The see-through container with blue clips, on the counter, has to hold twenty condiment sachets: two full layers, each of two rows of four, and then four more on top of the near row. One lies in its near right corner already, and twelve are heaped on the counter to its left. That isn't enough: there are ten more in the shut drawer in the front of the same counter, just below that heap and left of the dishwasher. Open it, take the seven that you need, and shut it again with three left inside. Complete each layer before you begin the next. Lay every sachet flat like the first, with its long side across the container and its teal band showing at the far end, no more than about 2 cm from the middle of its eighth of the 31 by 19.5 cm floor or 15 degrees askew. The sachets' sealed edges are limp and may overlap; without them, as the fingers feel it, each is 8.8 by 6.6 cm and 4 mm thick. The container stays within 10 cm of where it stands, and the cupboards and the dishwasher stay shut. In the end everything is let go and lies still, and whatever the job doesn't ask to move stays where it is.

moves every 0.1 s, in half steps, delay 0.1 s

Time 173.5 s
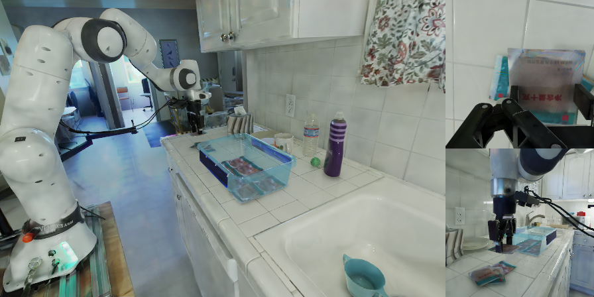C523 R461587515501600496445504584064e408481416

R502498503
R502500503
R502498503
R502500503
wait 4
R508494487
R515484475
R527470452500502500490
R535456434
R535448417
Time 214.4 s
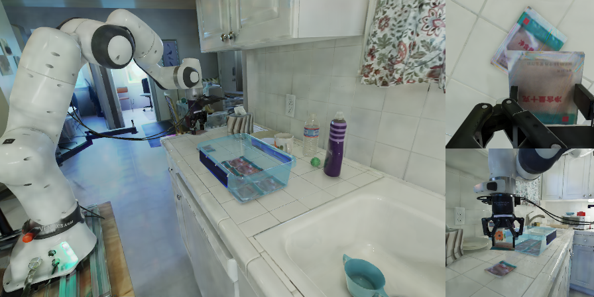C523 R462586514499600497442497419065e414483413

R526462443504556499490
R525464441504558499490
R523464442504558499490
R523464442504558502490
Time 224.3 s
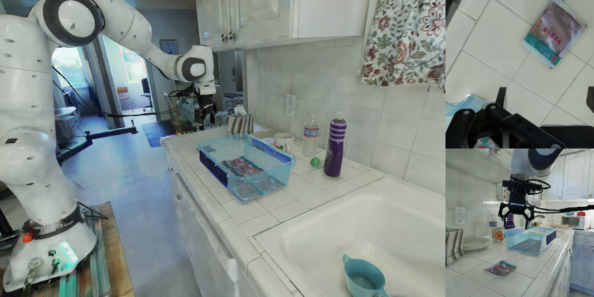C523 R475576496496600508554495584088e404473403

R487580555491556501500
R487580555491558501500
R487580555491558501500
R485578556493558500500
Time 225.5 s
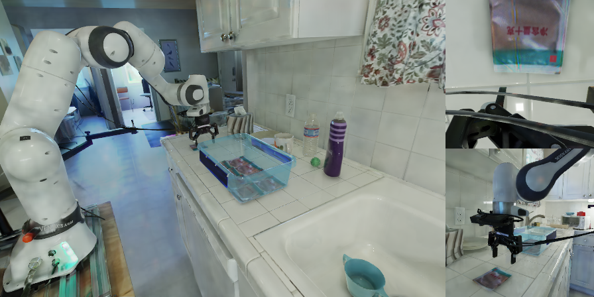C523 R469604511500600499592500538088e410486421

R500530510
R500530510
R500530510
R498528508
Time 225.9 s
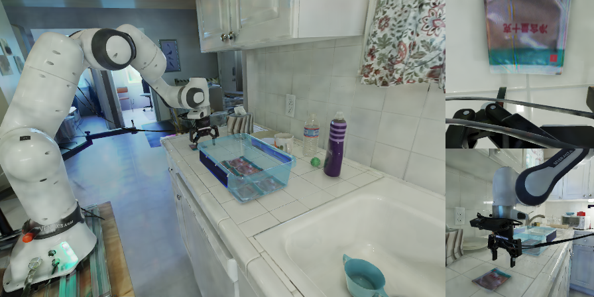C523 R470607511500600499592500538088e411488422

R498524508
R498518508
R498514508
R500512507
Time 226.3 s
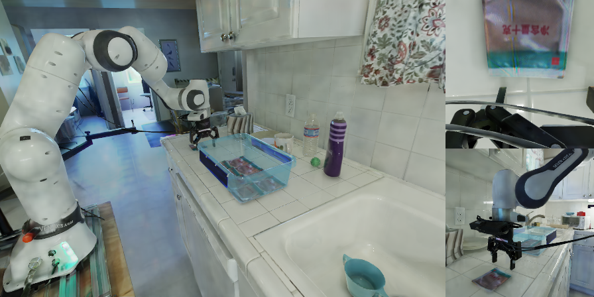C523 R469609511500600499592501538088e412489422

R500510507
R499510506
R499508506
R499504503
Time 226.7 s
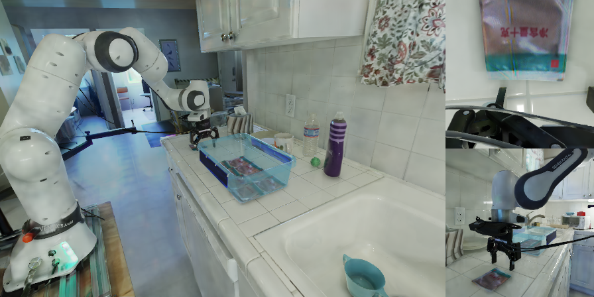C523 R470610512500600499593501537088e412489423

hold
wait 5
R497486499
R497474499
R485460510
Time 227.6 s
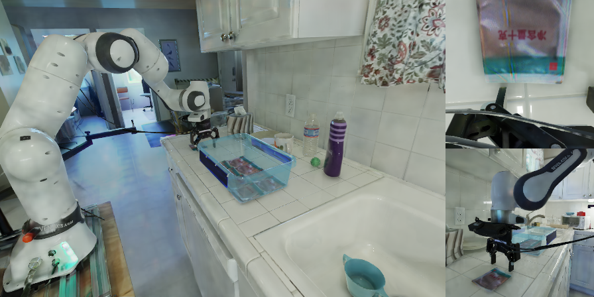C523 R470610513500600500593500537088e412490423

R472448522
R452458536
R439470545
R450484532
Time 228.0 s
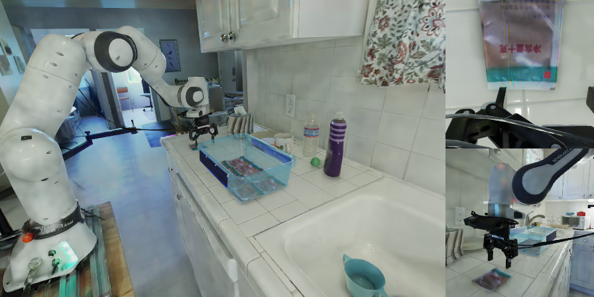C523 R467605517501600501593499537088e411489424

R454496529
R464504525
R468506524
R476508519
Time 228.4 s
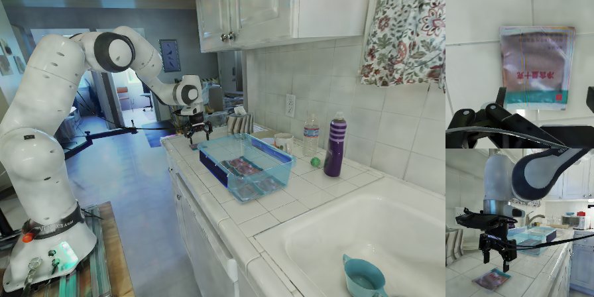C523 R461604523501600501593499537088e408489426

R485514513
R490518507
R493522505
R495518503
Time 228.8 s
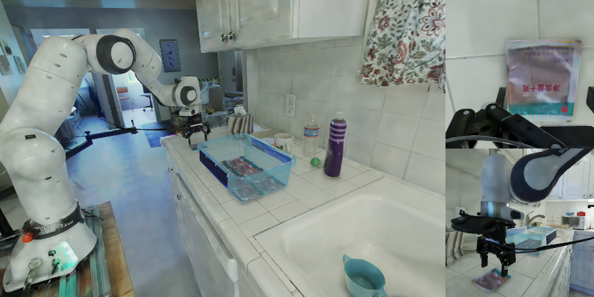C523 R458606525500600501593500537088e408491427

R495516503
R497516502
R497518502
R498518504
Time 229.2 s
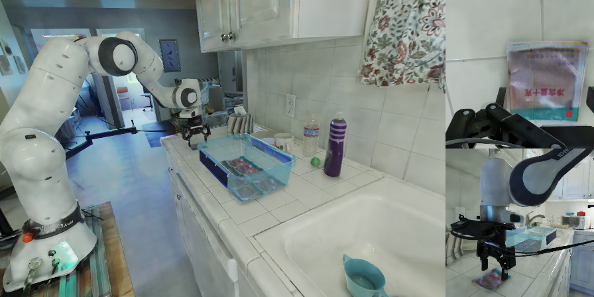C523 R458608525499600500593501537088e409492428

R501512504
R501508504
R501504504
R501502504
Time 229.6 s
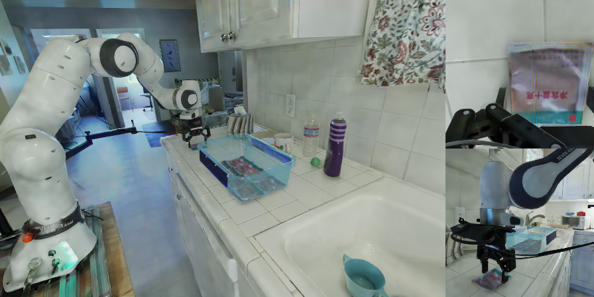C523 R458610525499600499593501537088e409493429

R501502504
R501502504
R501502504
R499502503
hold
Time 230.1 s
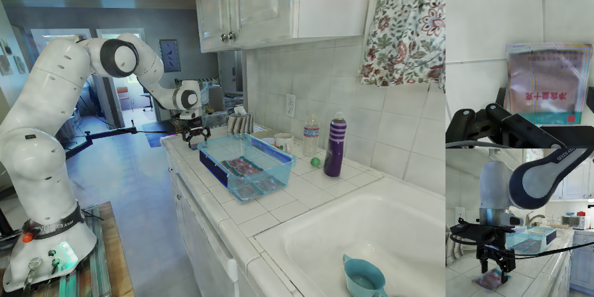C523 R458610525499600499593501537088e409493429

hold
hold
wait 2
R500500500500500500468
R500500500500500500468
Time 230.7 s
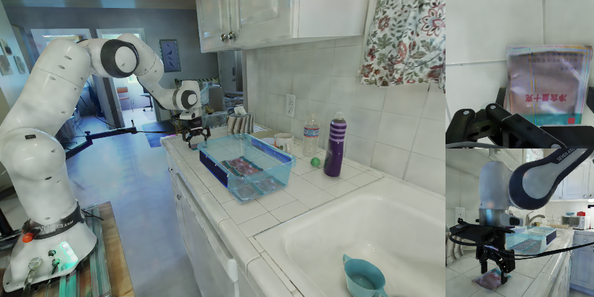C523 R458610525499600499593501537087e409493429

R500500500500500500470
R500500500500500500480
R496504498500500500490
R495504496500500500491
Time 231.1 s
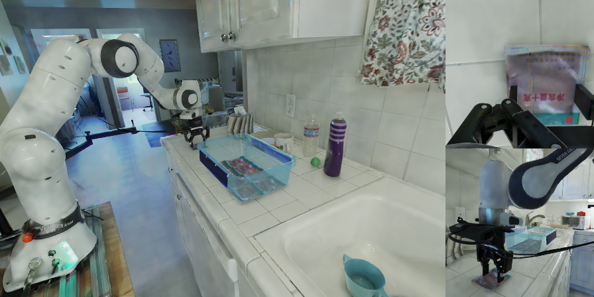C523 R458610526500600500593500537065e409493429

R495504496500500500491
R495504496
R495504496
R495504496
R495504496
R495492496
R495480496
R496448488498492501490
R500414478498486501490
R505382462498476501490
R511362449498470501490
R508376448498474501490
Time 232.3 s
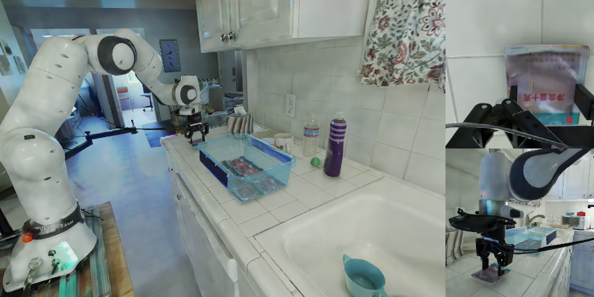C523 R458602525500600500590500543065e408490426

R503402452498478501490
R497438463498484501490
R492464474498490504490
R492478481498494504490
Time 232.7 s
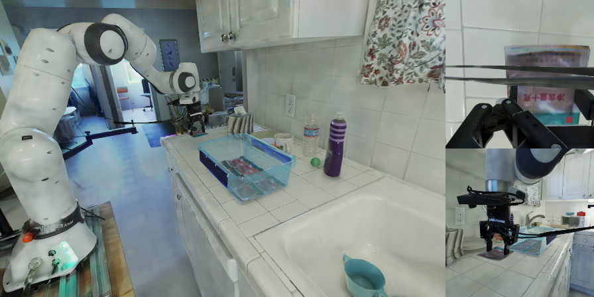C523 R460590521501600501586499551065e406484421

R494482485498496504490
R498480487
R499476488
R500476490
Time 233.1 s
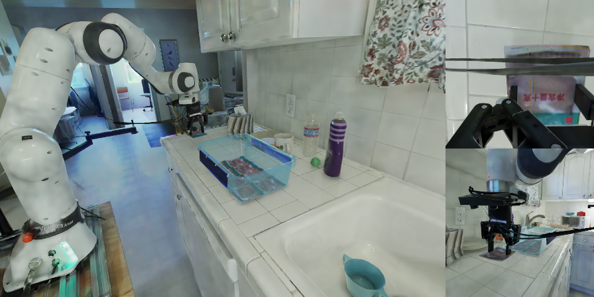C523 R459590520501600500586499552065e406483420

R498480494
R498490497
hold
R498504501
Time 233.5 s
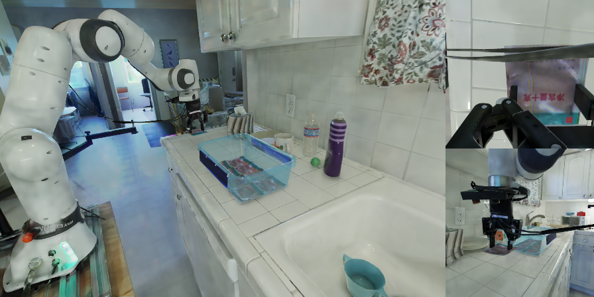C523 R459587519500600500585500553065e405482419

R500506500
R501504502
R501504502
R502502503
R502502503
R502502503
R502502503
R502502503
R510494490500494500490
R518488477499488498490
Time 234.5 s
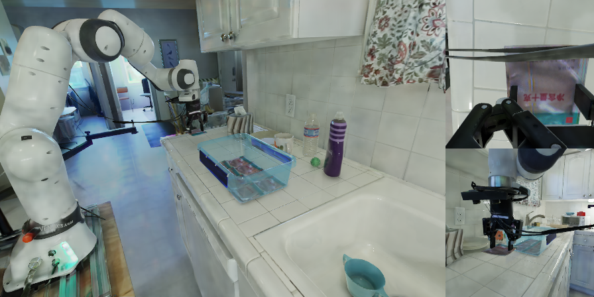C523 R459587519500600499585501553065e405482419

R531474457499478498490
R539460437496470498490
R540450424495468496490
R538444415493466497490
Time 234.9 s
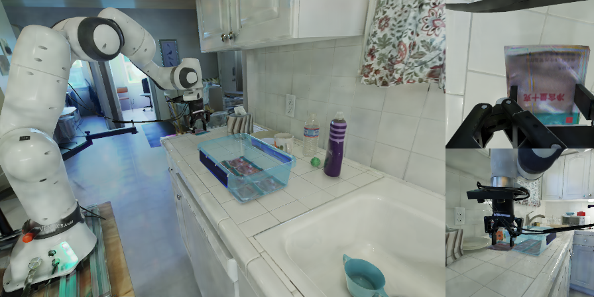C523 R464585514500600499579501562065e406481416

R535444413493464497490
R535446413493462497490
R521462435493474497490
R522468434493474497490
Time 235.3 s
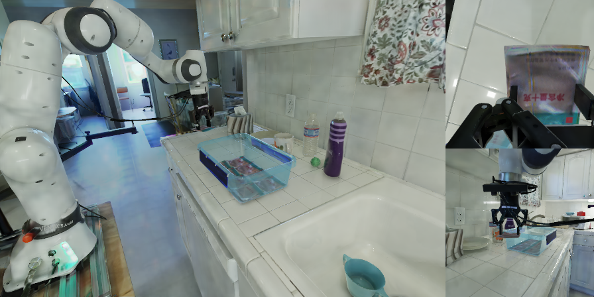C523 R471578503501600497567502574065e405477411

R526470429493470497490
R535468417492466496490
R528474432493474497490
R532478427492474496490
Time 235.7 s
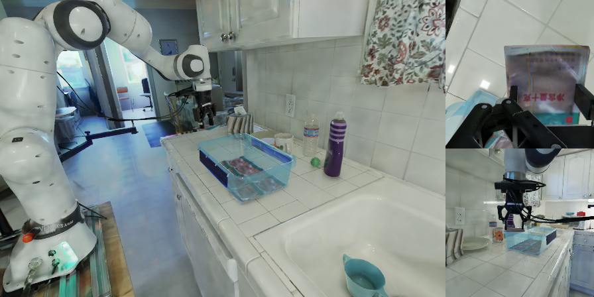C523 R476574495502600495556503583065e404474406

R535482424491470497490
R543486414489464495490
R534488430492474496490
R539490427491472494490
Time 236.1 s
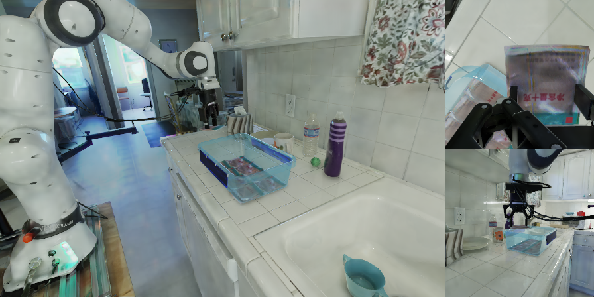C523 R482572485502600494543505590065e403473403

R541490423489470495490
R547492414488464494490
R537492431491474494490
R539492429491472494490
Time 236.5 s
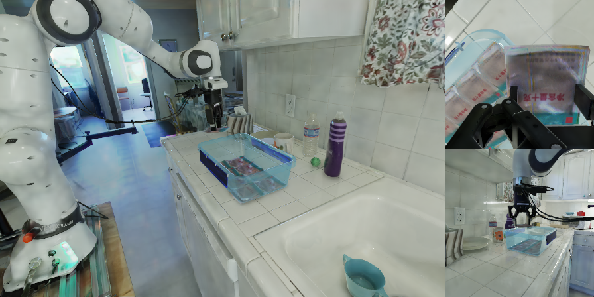C523 R488572475502600492530507595065e404472400

R544492426491468494490
R551492416488464494490
R541492433491472494490
R543492432491472494490
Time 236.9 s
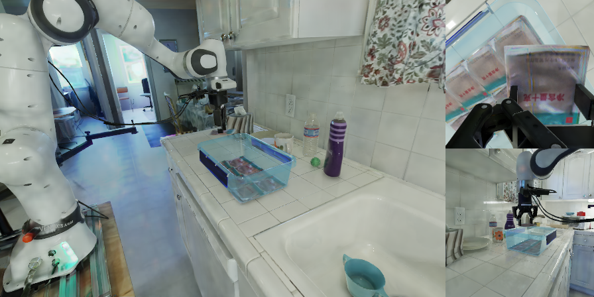C523 R494572466503599489516510598065e404471398

R546492429491468494490
R552492420488464494490
R542492437491472494490
R545492435491472494490
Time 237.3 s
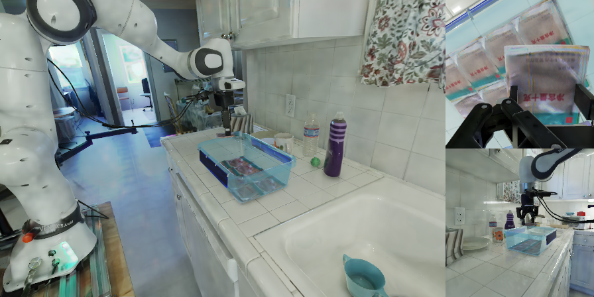C523 R501572456504599487502513599065e405471396

R547492431491468494490
R555494421490464492490
R544494438491472494490
R545494435491472494490
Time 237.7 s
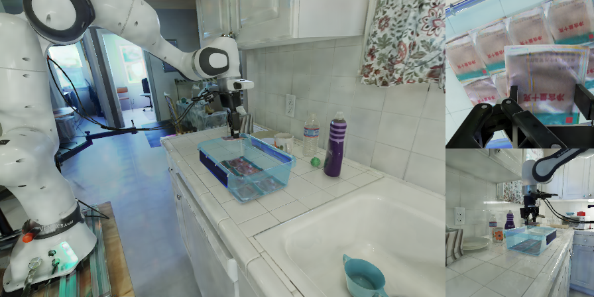C523 R507572446505599486488515598065e406471394

R549494434489468495490
R557494424488464494490
R547494441491472494490
R552504442489472495490
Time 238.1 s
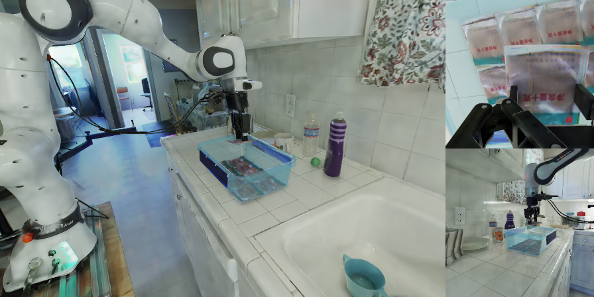C523 R513572437507598484474517595065e407471392

R557514441488468496490
R567524434488464496490
R569546442489474495490
R570564454492484496490
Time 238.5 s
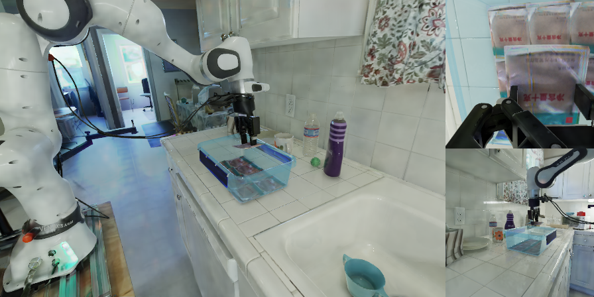C523 R518574428508598482461520590065e410472391

R568576468494490495490
R558562482494492495490
R555564489494494495490
R556564493495496493490
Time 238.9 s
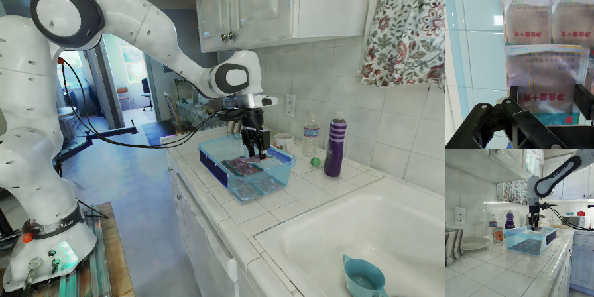C523 R524585422508598481457520588065e416476391

R554566494495496493490
R553562492495496493490
R545542495495496493490
R541534496495496493490
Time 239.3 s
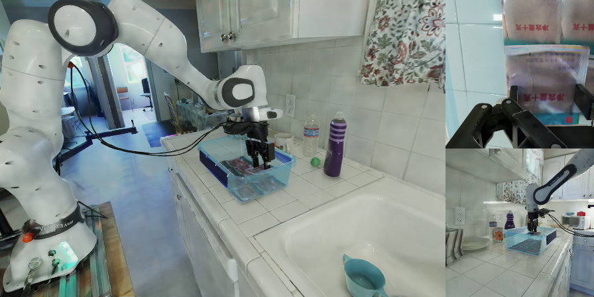C523 R528595421508598481457520588065e421480393

R537528497495496493490
R534526496495496493490
R533524494495496493490
R533522494495496493490
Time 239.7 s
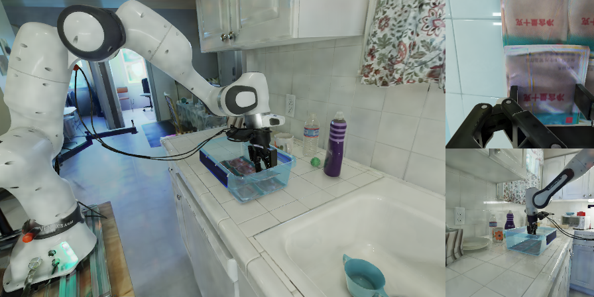C523 R530600421508598482457520588065e424483393

R531518496495496493490
R531518496495496493490
R529516497495496493490
R529514497495496493490
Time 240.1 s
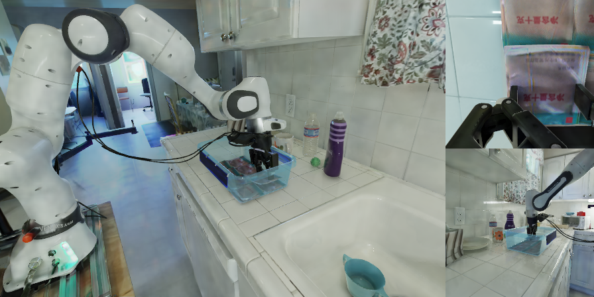C523 R530603420508598482457520588065e426484393

R528510498495496493490
R526504499495496493490
R525500497495496493490
R525498497495496493490
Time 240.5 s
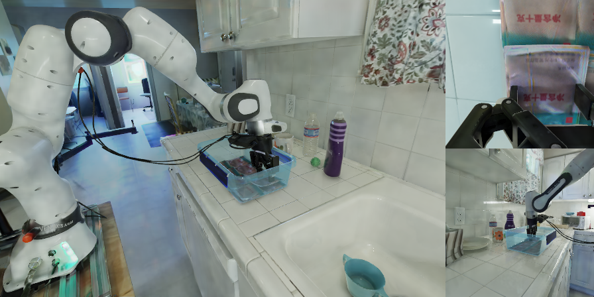C523 R531605420508598482457520588065e427485394

R523498498495496493490
R523500498495496493490
R519500499495498493490
R513502501
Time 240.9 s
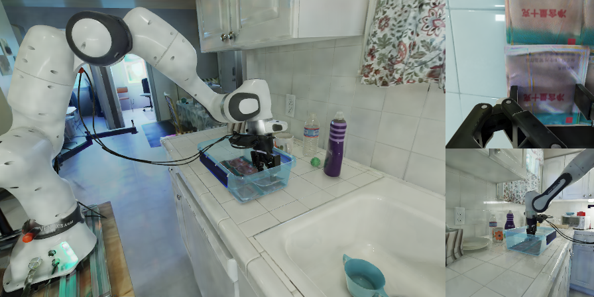C523 R533604420510598480456522587065e427485394

R508502502
hold
hold
hold
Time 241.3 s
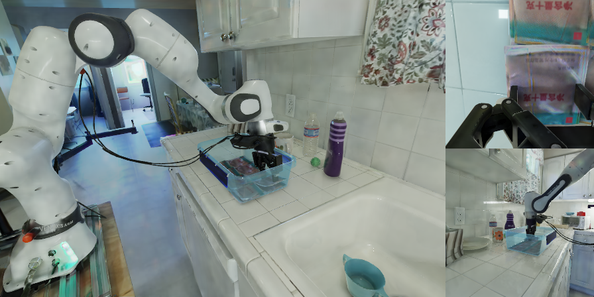C523 R534605419512597479456524587065e428486394

R497498502
R497498502
R497498502
R497498502
R496498501
hold
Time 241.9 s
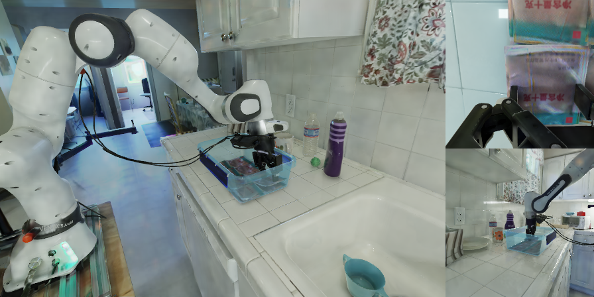C523 R534605420512597479456524587065e428486394

hold
hold
R496498498501500502514
R496498498501500502507
R496498498501500502507
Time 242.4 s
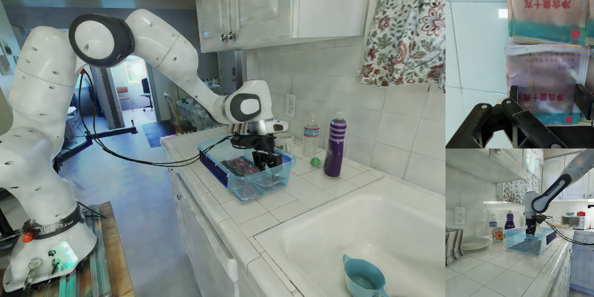C523 R534605420512597479456524587069e428486394

hold
hold
hold
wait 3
R496500501
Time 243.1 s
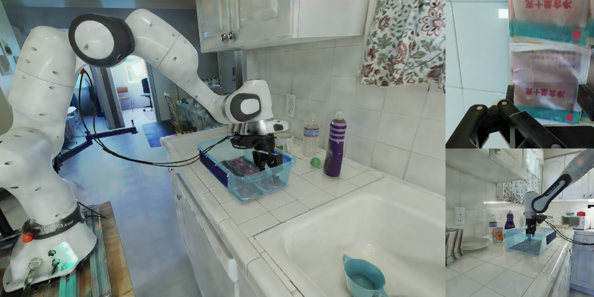C523 R535605420512597479456524587071e428486394

R496500501
R492484506
R488468508
R476426512
R464390515
